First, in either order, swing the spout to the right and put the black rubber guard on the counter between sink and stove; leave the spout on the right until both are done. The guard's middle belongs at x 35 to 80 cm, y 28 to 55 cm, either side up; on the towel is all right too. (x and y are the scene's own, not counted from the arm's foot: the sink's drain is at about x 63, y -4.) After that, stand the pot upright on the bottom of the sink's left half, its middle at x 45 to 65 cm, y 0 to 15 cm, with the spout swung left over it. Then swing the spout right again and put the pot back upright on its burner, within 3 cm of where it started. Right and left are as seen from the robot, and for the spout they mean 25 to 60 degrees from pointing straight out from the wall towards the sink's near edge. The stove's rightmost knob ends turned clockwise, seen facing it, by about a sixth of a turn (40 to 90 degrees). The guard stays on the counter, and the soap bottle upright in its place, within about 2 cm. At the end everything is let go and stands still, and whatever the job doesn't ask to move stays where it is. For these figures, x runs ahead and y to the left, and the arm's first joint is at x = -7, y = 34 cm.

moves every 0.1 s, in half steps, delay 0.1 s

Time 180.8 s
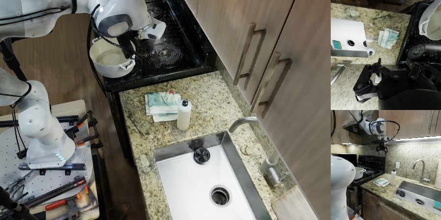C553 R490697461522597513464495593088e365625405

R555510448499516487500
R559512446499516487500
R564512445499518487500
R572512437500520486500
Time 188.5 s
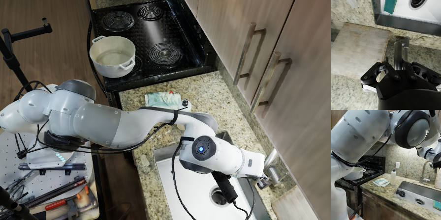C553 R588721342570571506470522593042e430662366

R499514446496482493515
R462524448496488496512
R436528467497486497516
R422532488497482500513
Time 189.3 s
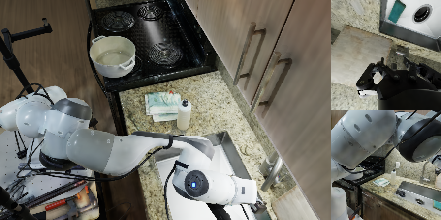C553 R581735329568572514457524587071e426670355

R448528591494466508508
R454518579496470507500
R451520577496468507500
R447522578494466508500
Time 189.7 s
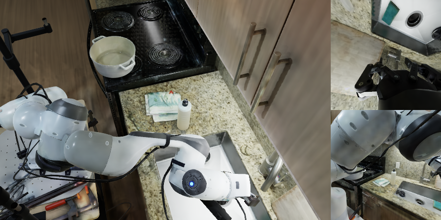C553 R576742338564574520447524581079e424669353

R445528585493462510500
R453518572494468508500
R454520574494468508500
R453522575494466508500
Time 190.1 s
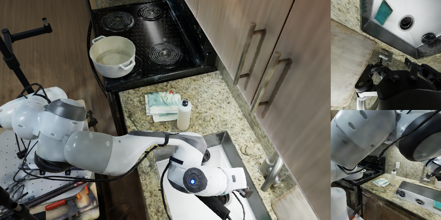C553 R572748348558577527435523573079e423669353

R448530582493462510500
R457520568493468507500
R459522570493466507509
R460526574493464507509
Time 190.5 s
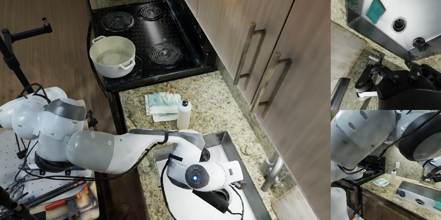C553 R567755357550581532425521563080e424669353

R458532584494462508507
R468522571496468504500
R470526573496466504500
R467530576494464506500
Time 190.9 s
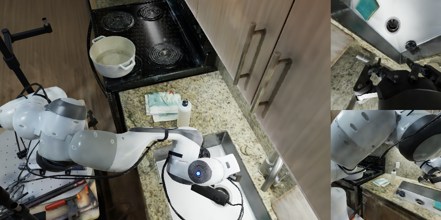C553 R562762366541584537417518552088e424669354

R464536581496462507500
R471526569496468504500
R473530567496466504500
R470536567494464506500
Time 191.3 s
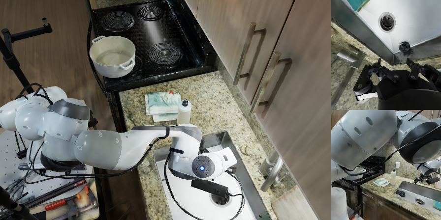C553 R558768376532586540410515540088e427671355

R467546573494460508500
R476532556496468504500
R480536555496468504500
R483542552494466506500
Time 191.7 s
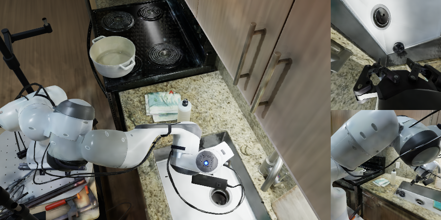C553 R554777385523588542404512527088e430673356

R483552558494462506500
R493534545496468504500
R497540544497468503500
R499546540497466506500
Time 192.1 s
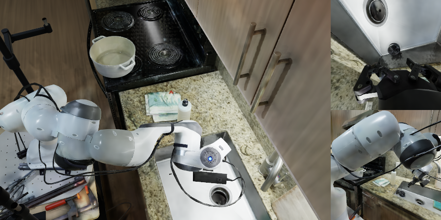C553 R551785392513590542401508514088e434677359

R499554537497464506500
R505558534497466506500
R509538527500474503500
R512532522501476501500
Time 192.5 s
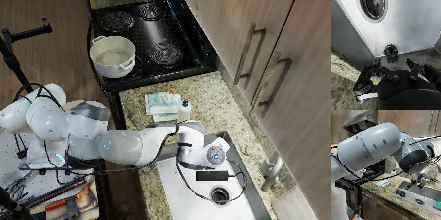C553 R549796397503591541400503501088e439684362

R512526519501476501500
R512524516501476501500
R511514514500480500500
R512510516501482499500
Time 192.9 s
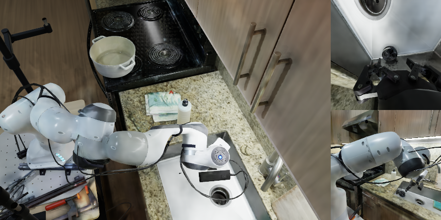C553 R549802399498591540400501493088e442690365

R511506514501484499500
R511502512501484499500
R510502510501484499500
R510500513503484500500
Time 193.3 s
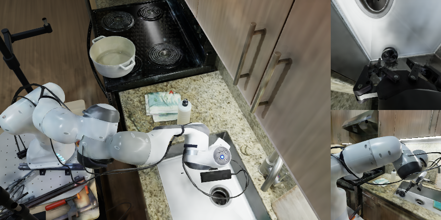C553 R549806400495592540401500489088e444693367

R510500513503484500500
R510498513501486499500
R510494510503488497500
R508488509503490497500
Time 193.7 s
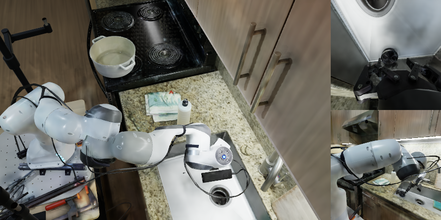C553 R549809401493592539401498485088e446696369

R508484506503490497500
R508482506503490497500
R508480506503490497500
R508480509503490497500
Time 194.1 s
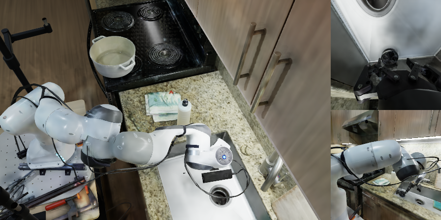C553 R549810401493592539401499485088e446697369

R507482510504494499500
R504486510
R501490507
R500492506
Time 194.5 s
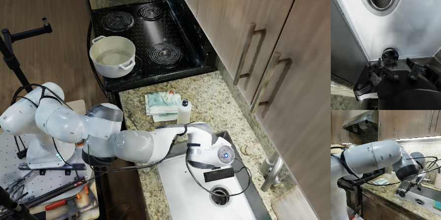C553 R550808401492592538402499481088e446697370

R498496504
R499496501
R499498501
hold
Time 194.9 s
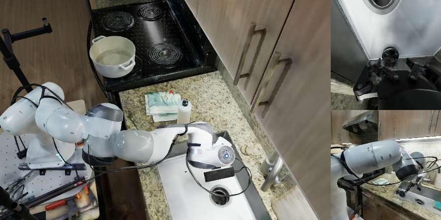C553 R550807402492591540402500481088e447697370

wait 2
R500526497
R502550493
R503576492
R509594489
R512590492
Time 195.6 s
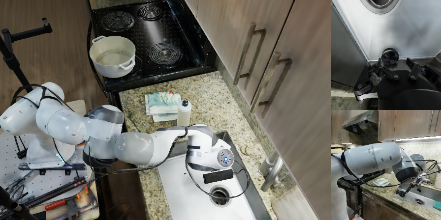C553 R549812401491591541402499481088e447700370

R516578496
R518562502494500497500
R520552503493500496500
R517542512493500496500
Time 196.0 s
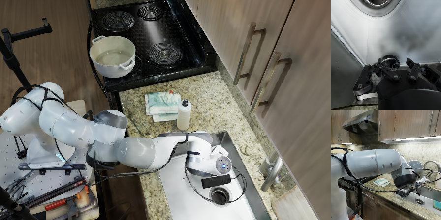C553 R549823401490590542402498481088e448708372

R514534517493500496500
R511526523493500496500
R509520527493500496500
R505516528493500496500
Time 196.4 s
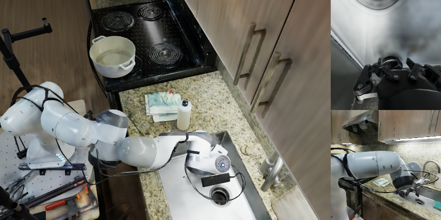C553 R549826404490590542402498481088e449711374

R503516530493502496500
R501514521493502498500
R497512520493504498500
R497510517493504498500
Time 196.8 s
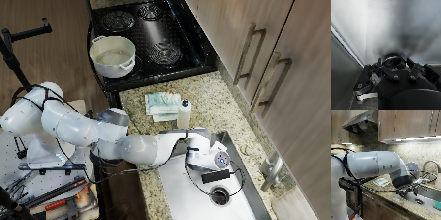C553 R549827409491590542402500479088e449711376

R495510518493504498500e507478513
R495508513492504500500e507478513
R495506513492504500500
R495502513492502500500
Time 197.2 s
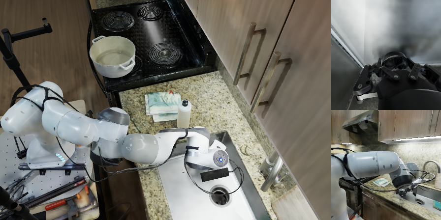C553 R549828412491590543402500480088e450711377

R494500511492504500500
R494500508492504500500
R494500506492504500500
R494500500490504501500
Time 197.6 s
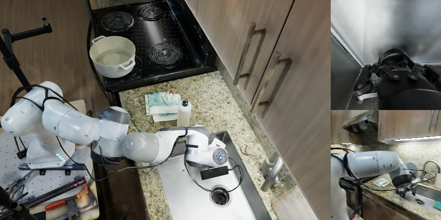C553 R549828414492590543402501479088e450711377

R494500497490504501500
R496500496490504501500
R496500496492504500500
R496500496492504500500
R496498498493504501500
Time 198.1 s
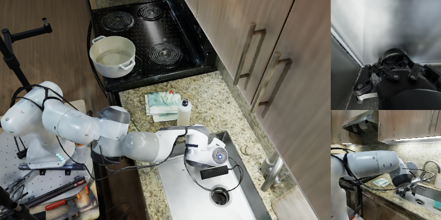C553 R549828414492590542402501480088e450710378

R496496498496502501500
hold
hold
hold
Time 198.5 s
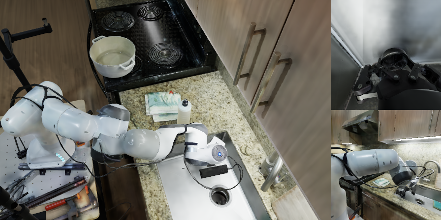C553 R548828414492591540402499481088e450708378

hold
R501504501
hold
hold
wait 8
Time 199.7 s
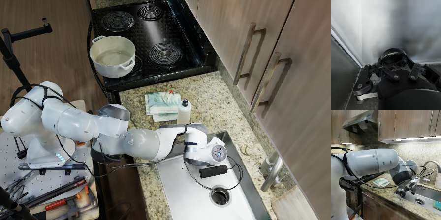C553 R548828414492591540402499481088e450708378

R503498500
R504498499
R504498499
R503498500500500500478
R501498501500500500478
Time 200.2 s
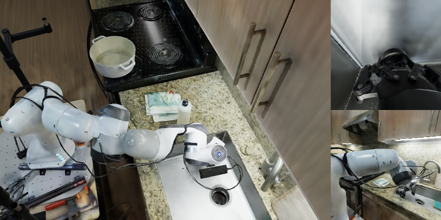C553 R548828414492591540402499481086e450708378

R501500501500500500481
R500500503500500500482
R500500503500500500482
R500500503500500500482
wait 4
R501468499
R503436494
R503390489
R498354480
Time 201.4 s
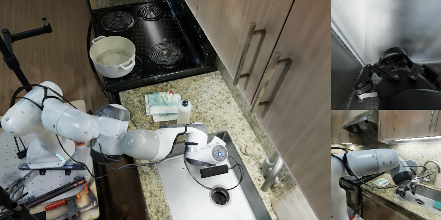C553 R550825415493591541402501482084e450706377

R484332471496504504490
R471324464494508506490
R457328461494522508490
R444334459494532511490
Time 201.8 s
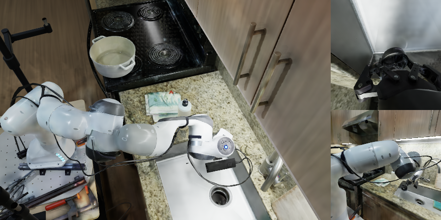C553 R555802413497590543401504485084e447694374

R432350457494542511490
R426364457493548510490
R419394458490554510490e412338498
R413420461490556510490e413348510
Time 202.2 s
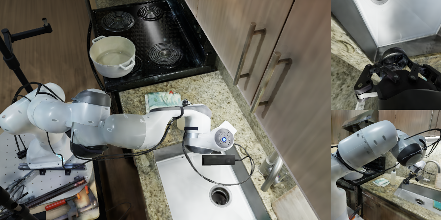C553 R553778408504590544400502504084e440676369

R405454464488556511490
R401478462487558512490
R398496459487558512490
R398504456487560512490
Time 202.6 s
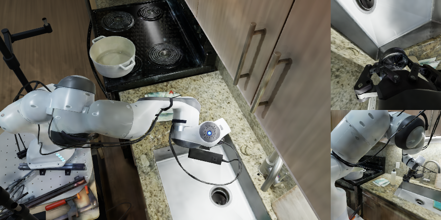C553 R547769407513590542405499530084e431661369

R398506454487560512490
R399504452486560511490
R401500451486560511490
R401498451486562511490
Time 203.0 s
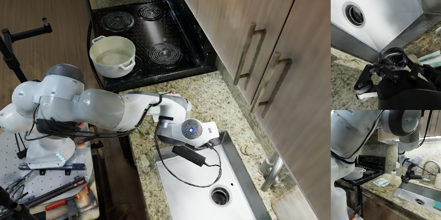C553 R538770405519591537416496554084e424651373

R401496448486562511490
R401496448486562511490
R402496447486562511490
R405494449484562509490
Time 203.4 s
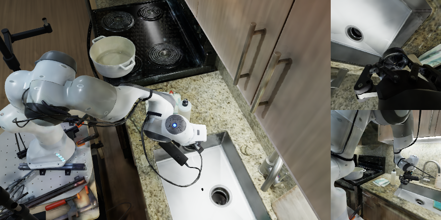C553 R529771402524593529434494575084e419644379

R408494450486562508490
R409490454486562508490
R409490454486562508490
R411488452487562507490
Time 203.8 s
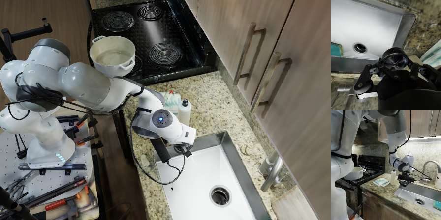C553 R521771400526594521454493589084e415638385

R411486458489564505490
R410484461489564505490
R404484486489562505490
R402484510489560505490
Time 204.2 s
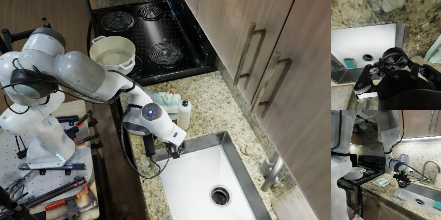C553 R513772397527596511481494598084e411634393

R418482512490546501490
R427482528492536500490
R433482536493528498490
R435484548493526498490
